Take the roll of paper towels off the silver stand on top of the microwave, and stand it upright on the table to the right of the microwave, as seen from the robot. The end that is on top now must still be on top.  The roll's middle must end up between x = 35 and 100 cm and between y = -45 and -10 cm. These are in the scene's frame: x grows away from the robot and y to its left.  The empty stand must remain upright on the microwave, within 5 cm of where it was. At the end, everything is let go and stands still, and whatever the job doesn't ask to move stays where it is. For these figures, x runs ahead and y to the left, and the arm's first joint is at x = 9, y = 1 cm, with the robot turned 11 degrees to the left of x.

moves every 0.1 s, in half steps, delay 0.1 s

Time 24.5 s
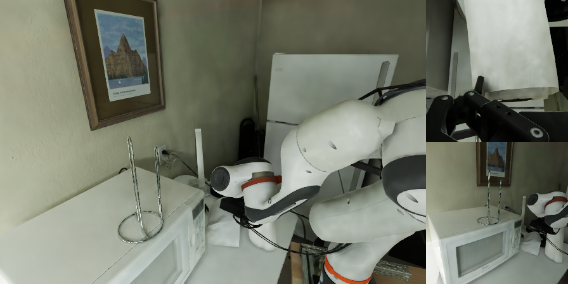C521 R543628445546556568418499557088e581529325

R492400443501500492500
R508434462498500493500
R521464478497502492500
R527480485494504493500
R527486487494504493500
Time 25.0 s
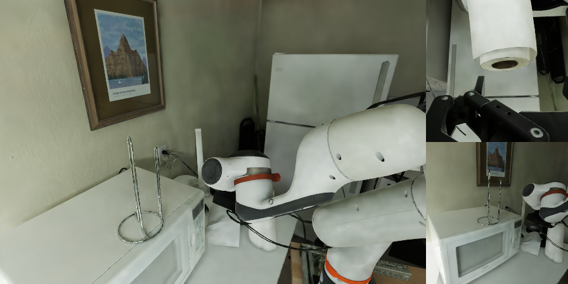C521 R539618439546555570417498556088e590532319

R527486487494504493500
R520486488496500494500
R511488489
R505492491
R506498496
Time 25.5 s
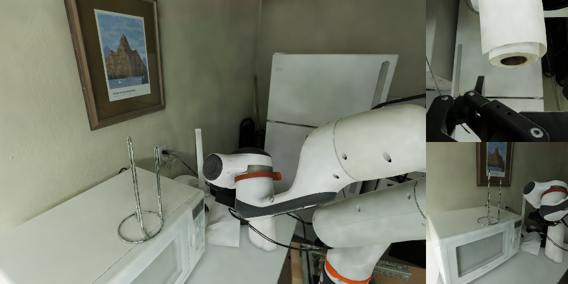C521 R541615438548555568418502557088e591533318

R506502500
R506506502
R503506503
R499504504
R497502503
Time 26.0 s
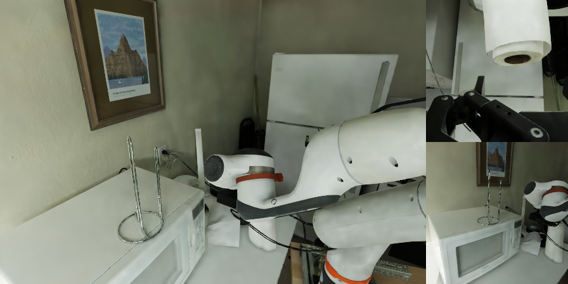C521 R543616437549555568418502557088e592533317

R495502502
R495502502
R495502502
R495502502
R495502502
R497502503
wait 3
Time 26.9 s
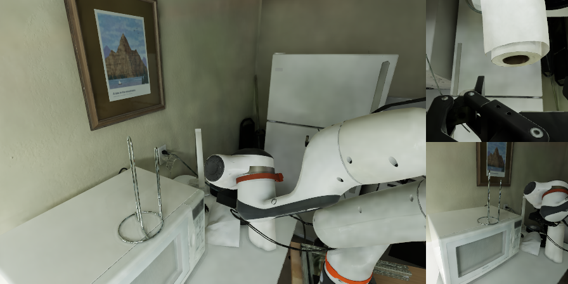C521 R542616437548555569417502556088e592533317

hold
hold
hold
hold
hold
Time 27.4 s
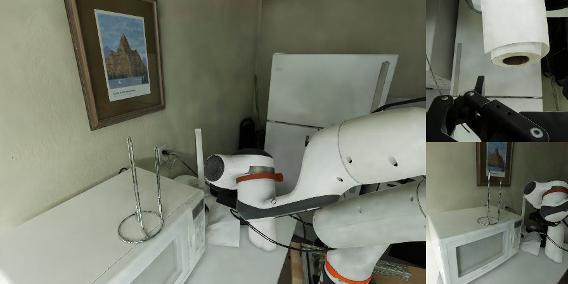C521 R542616437548555568417502556088e592533317

hold
hold
hold
hold
hold
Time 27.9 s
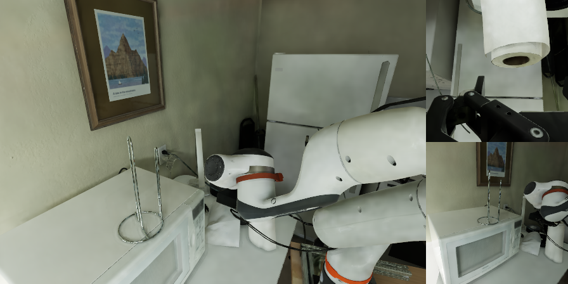C521 R542616438548555568417502556088e592533317

done
